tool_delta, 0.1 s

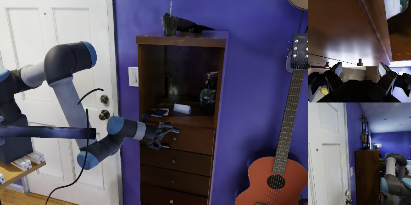R 85 544 1003, 88 38 29, 43 -89 -14, 85. Camera 493, 0 35 94, 100 0 0

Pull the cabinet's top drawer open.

R501500497500500500460
